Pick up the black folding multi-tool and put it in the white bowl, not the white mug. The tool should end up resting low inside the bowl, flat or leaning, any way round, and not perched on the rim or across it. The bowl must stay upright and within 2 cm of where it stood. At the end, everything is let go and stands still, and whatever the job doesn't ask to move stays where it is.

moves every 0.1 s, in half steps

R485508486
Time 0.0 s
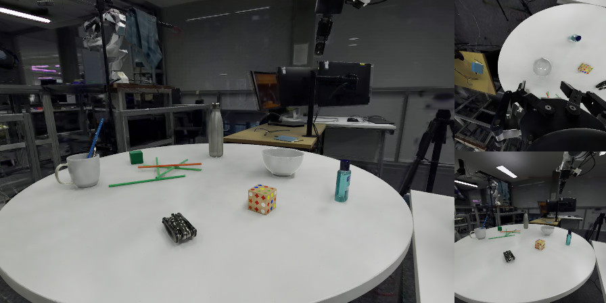C513 R569472452494596527462523410088e643402337

R468516471498502501500
R434534439496508501500
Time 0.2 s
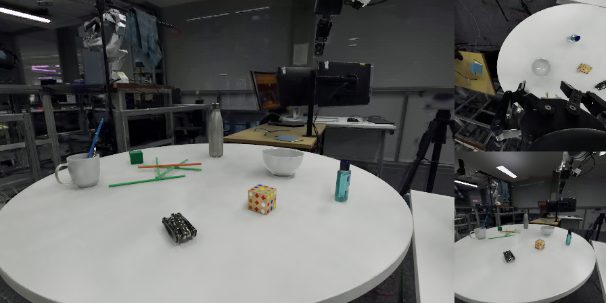C513 R567473450495596527462523410088e643402337

R402548414496512501500
R377564390494516502500
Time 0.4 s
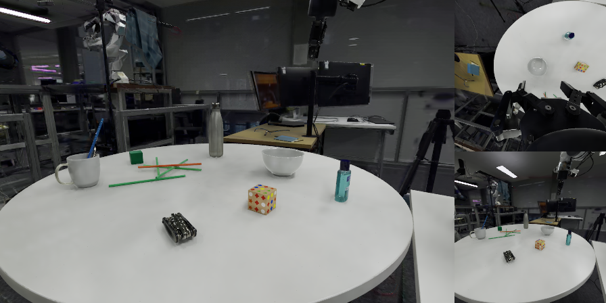C513 R560477444496597525459522411088e642401337

R364572380492520503500
R361580379491522504500
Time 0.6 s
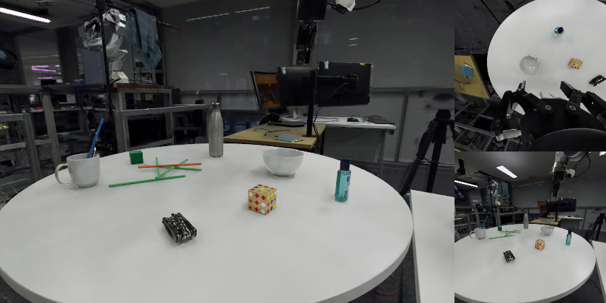C513 R550482434497597524456520413088e639401337

R362582384488526504500
R363584385486528505500
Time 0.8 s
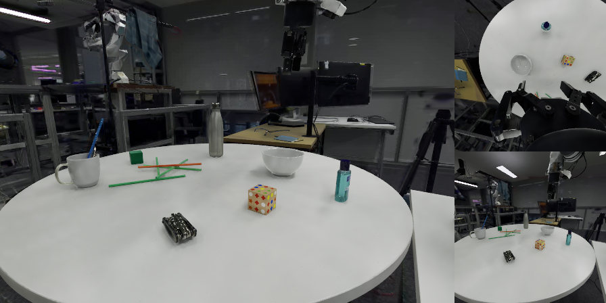C513 R543487427498598522452518414088e637401338

R363586388485530504500
R361588389485530504500
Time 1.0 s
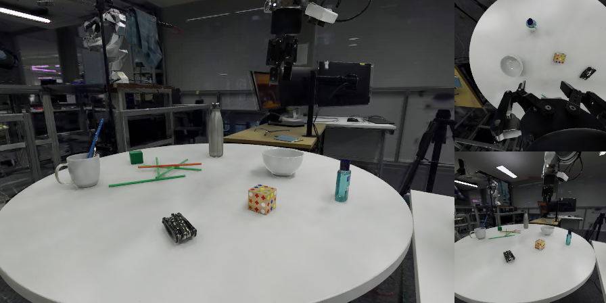C513 R531496415499598518445515418088e630401341

R358586392485530504500
R354588393485530504500
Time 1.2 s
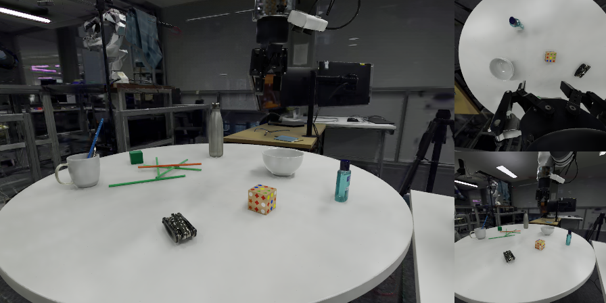C513 R522502406500599515439512422088e624401344

R352592394485532504500
R352596394484532505500
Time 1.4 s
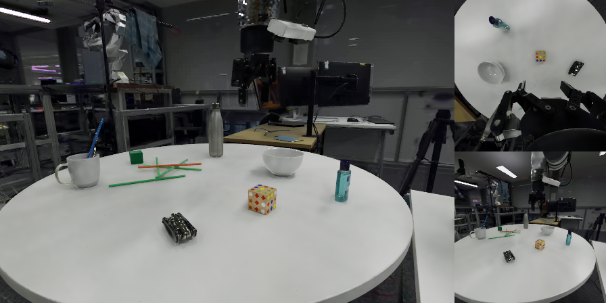C513 R512509397500599512434509426088e616402347

R352600394482530503500
R353606395484528502500
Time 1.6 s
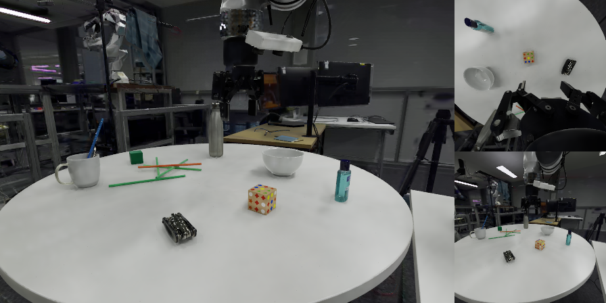C513 R505515390500600509430507429088e610403349

R353610395484528502500
R356618399487526502500
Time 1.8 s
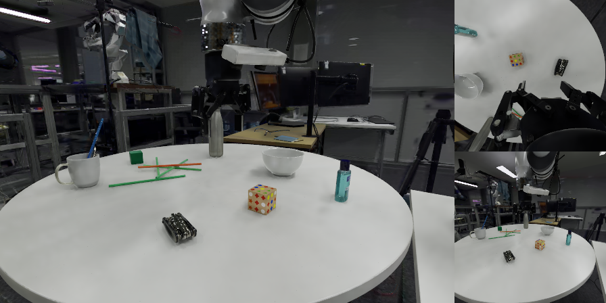C513 R494525380501600505424504435088e599408353

R360622400488524501500
R377618417491518502500
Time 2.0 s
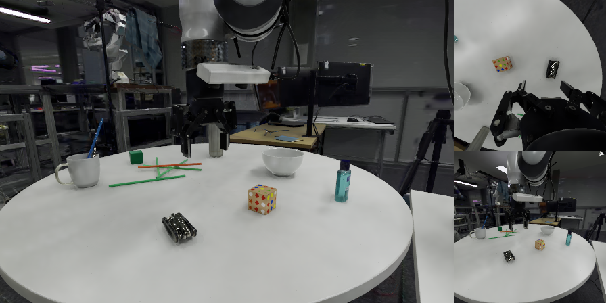C513 R485534372501600501421501439088e590413355

R392610434494512502500
R416586458498508501500
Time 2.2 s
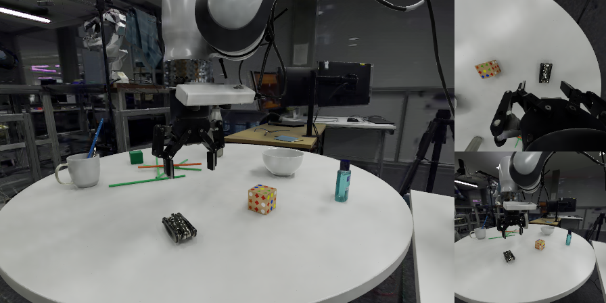C513 R480541367501600500420500440088e583417356

R435564477
R455534494
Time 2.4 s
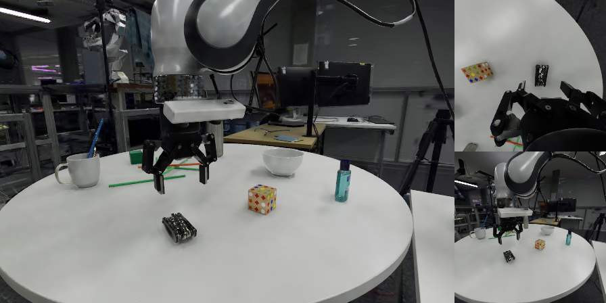C513 R475548363501600498419500441088e578422357

R468512504
R478500507
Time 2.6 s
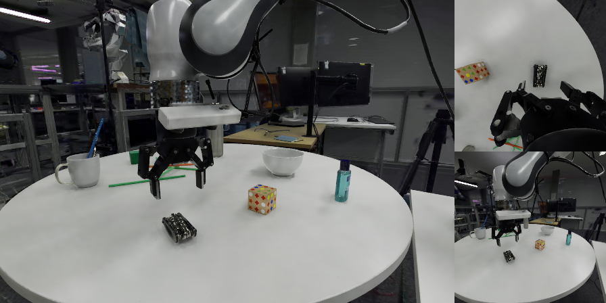C513 R474550363501600498419500442088e576423357

R483494508
R486494508
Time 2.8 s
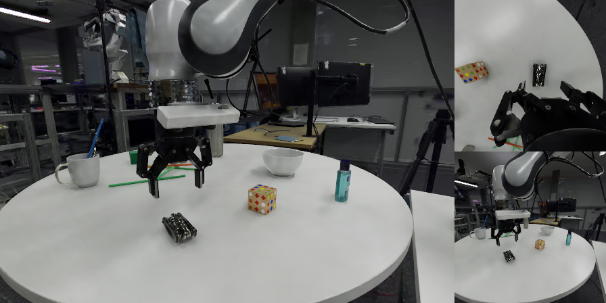C513 R473549363500600498419499442088e576423357

R488496507
R491498504
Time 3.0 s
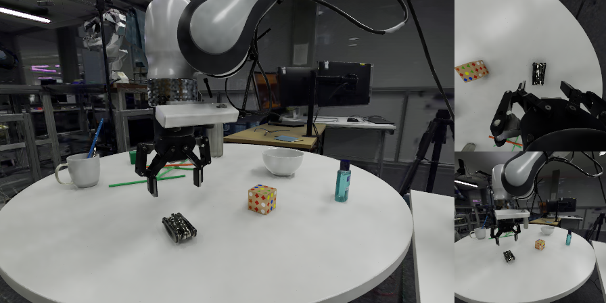C513 R473549364500600499418499442088e576423357

R495502504
hold
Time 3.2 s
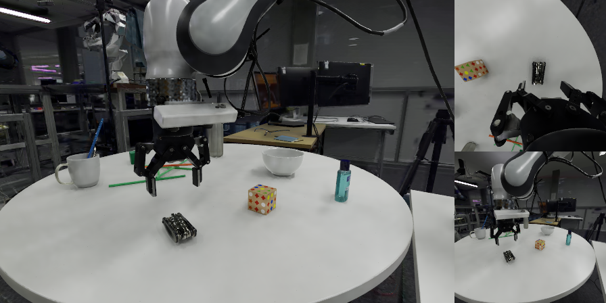C513 R472549364500600500418500442088e575424357

hold
hold
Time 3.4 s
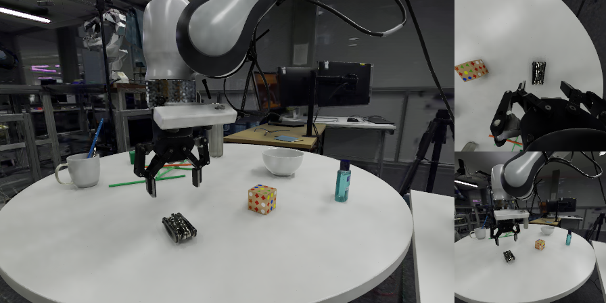C513 R472549364500600500418500442088e575424357

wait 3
R501518502
R501538504500502500500
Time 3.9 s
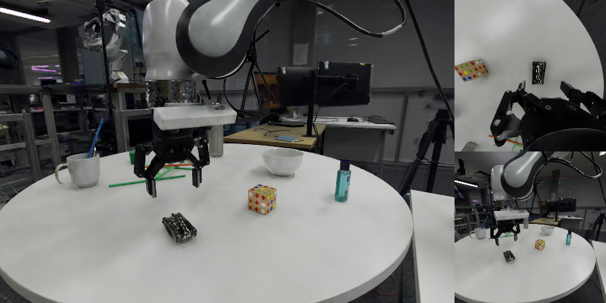C513 R472550364500600500418500443088e575424357

R499570506500504500500
R495594506498506501500
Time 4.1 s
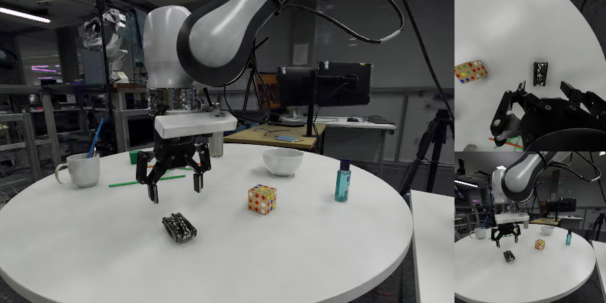C513 R473553365501600500418501443088e574425357

R494592505
R491580502
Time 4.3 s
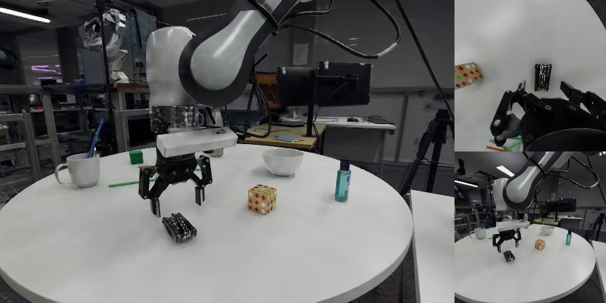C513 R473562365501600500417501444088e570429358

R490558500
R490540500
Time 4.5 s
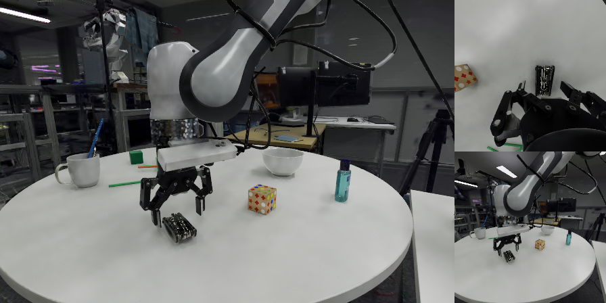C513 R473567365502600499417501444088e568432358

R490520500
R491508502
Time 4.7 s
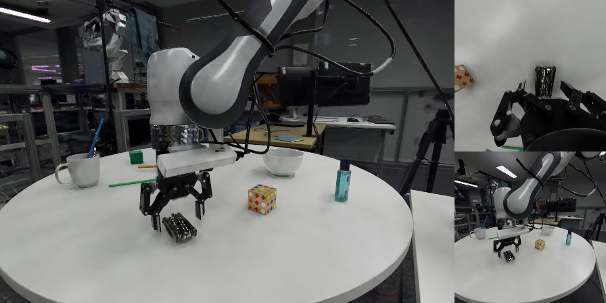C513 R473568365502600499417501445088e567433359

R493502500
R493500500
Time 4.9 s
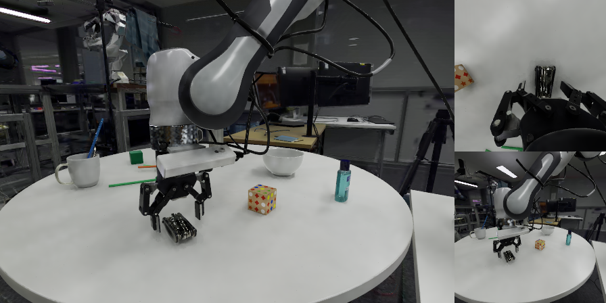C513 R472568365501600499417501445088e567433359

R494500499
hold
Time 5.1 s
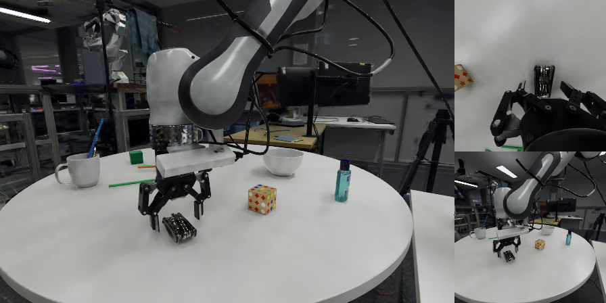C513 R472568365501600499417500445088e567433359

hold
hold
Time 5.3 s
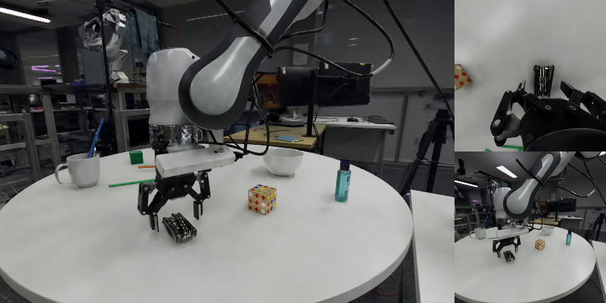C513 R472568365500600499417500445088e567433359

hold
hold
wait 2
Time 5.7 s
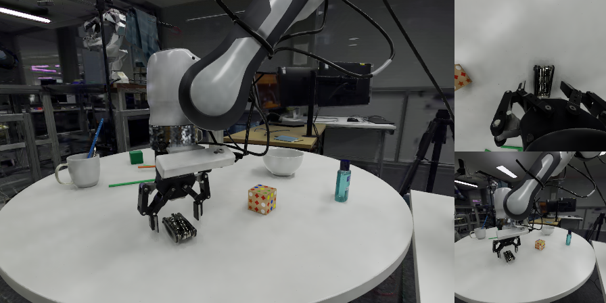C513 R472569365500600499417500445088e567433359

R503500500500500500460
R503500500500500500460
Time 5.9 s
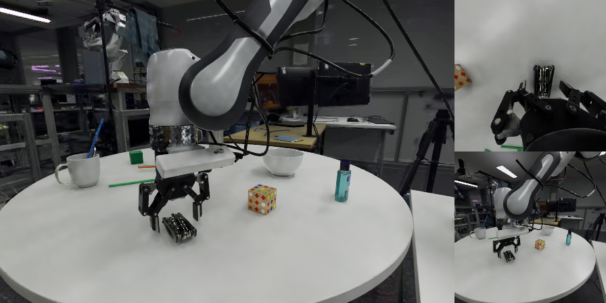C513 R472569365500600499417500445084e567433359

R503500500500500500460
R503500500500500500460
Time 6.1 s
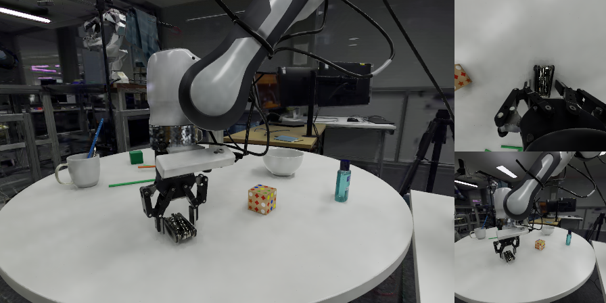C513 R472569365500600499417500445061e567433359

R503500500500500500460
R503500500500500500460
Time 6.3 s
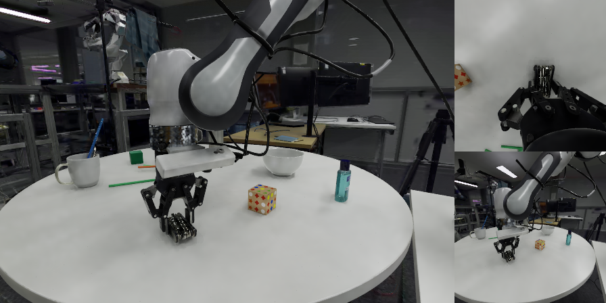C513 R472569365500600499417500445045e567433359

R503500500500500500460
R503500500500500500460
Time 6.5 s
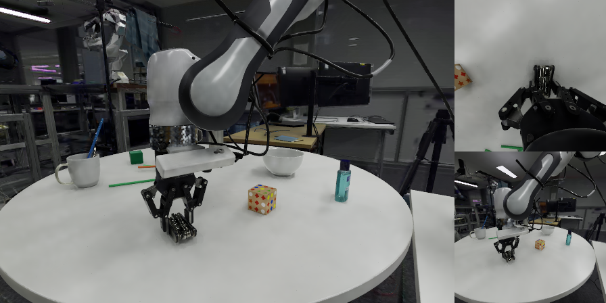C513 R472569365500600499417500445043e567433359

R503500500500500500460
R503500500500500500460
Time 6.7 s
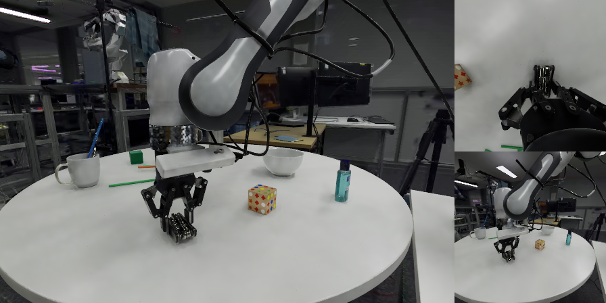C513 R472568365500600500417500445043e567433359

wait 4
R505482504
R506464505
R527430532
R546396558
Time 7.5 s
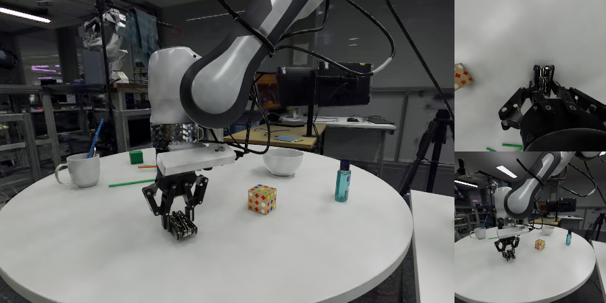C513 R472568366500600500416500445043e568433359

R580378595
R607372622
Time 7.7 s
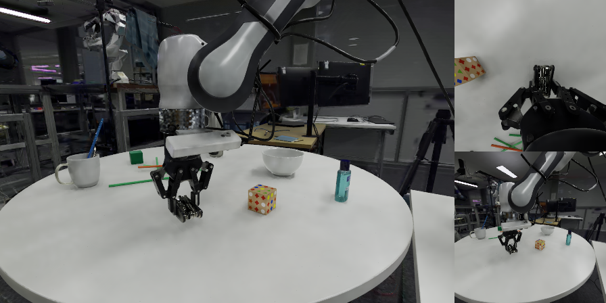C513 R476559375498600501416499446043e573427360

R631386637
R642402638495496496490
